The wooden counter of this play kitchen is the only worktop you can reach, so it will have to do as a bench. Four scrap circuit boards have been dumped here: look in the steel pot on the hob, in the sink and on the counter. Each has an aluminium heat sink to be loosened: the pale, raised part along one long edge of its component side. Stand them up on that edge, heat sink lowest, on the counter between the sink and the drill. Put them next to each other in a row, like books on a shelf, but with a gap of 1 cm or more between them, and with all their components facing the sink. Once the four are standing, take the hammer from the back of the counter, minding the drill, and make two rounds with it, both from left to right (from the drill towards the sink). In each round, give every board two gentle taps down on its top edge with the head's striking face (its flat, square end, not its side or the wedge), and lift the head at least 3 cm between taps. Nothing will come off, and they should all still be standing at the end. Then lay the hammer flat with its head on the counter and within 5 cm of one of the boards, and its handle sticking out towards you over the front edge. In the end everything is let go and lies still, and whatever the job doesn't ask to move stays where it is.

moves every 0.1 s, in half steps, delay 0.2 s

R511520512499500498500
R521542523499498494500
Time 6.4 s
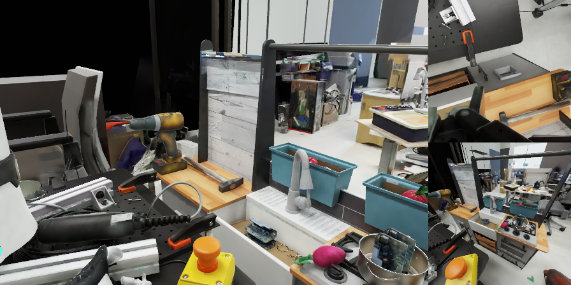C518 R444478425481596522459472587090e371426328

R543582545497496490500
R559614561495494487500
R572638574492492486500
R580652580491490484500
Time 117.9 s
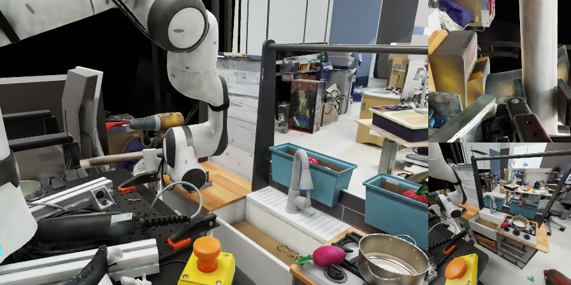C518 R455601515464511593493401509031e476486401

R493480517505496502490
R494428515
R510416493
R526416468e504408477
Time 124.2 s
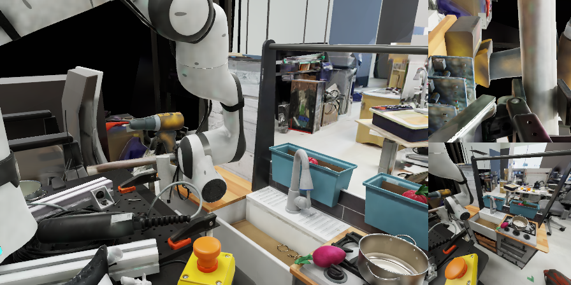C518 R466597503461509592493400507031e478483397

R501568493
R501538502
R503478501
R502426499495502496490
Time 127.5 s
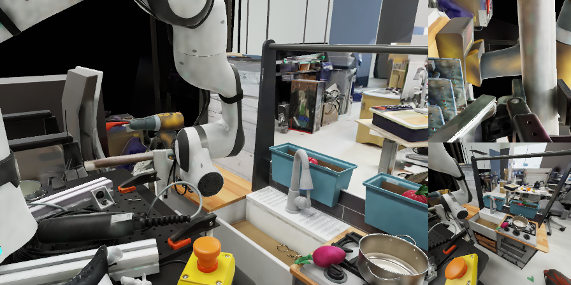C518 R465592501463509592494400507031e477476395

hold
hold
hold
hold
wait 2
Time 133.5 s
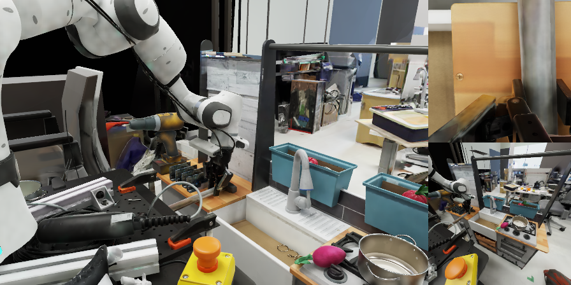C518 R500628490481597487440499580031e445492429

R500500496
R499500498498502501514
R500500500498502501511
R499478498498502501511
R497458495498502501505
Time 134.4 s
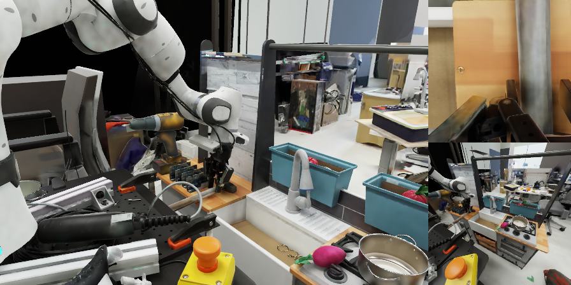C518 R501621491484598488440500580041e442485429

R457332501521502472500
R448336492522504474500e415318457
R453370480517504481500e436354453
R462402473513504486500
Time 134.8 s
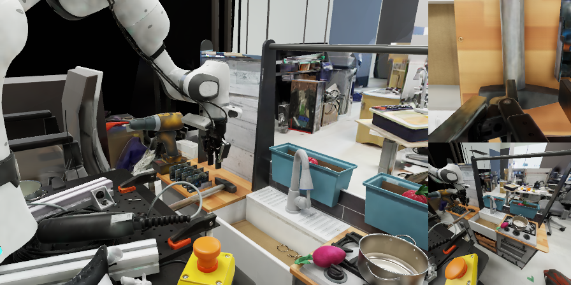C518 R499599497501600499439501579041e433466429

R477442467505502493500
R490472469
R497490474
R501498481
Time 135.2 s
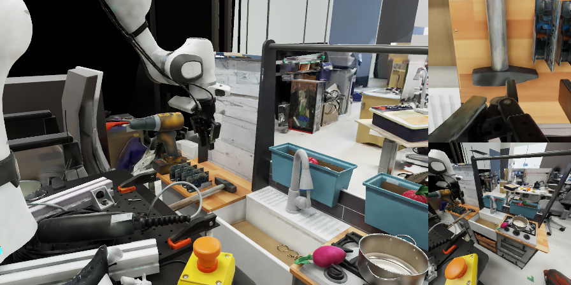C518 R494587496506600505440499580041e426453425

R502498487
R501496490
R501494493
R500494496
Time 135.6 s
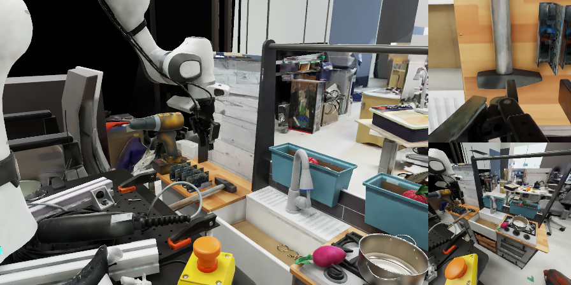C518 R495587494507600504441500580041e426451424

R501496497
hold
hold
hold
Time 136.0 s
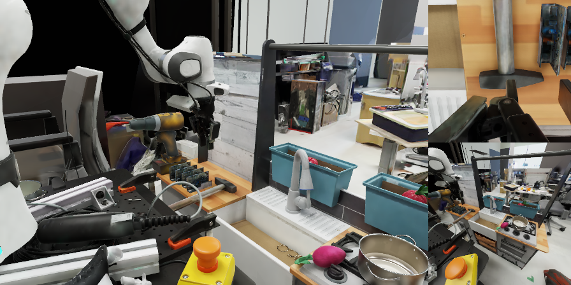C518 R495586494507600504440501580041e426450424

hold
hold
hold
hold
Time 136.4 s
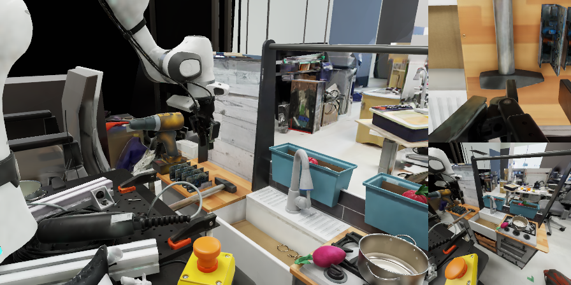C518 R495586494507600504440501580041e426450423

hold
hold
hold
hold
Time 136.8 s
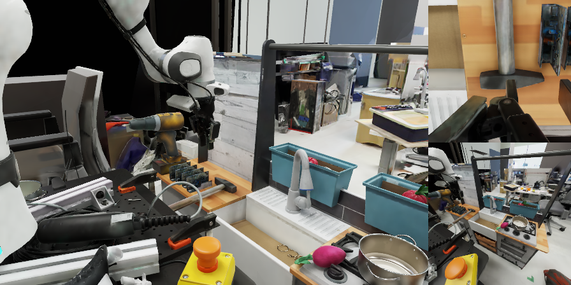C518 R495586494507600504441501580041e426450423

hold
hold
hold
hold
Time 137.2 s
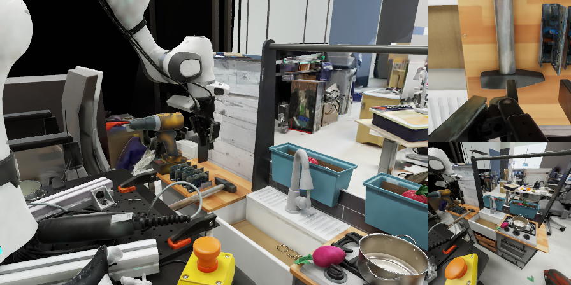C518 R495586494507600504441501580041e426450423

done
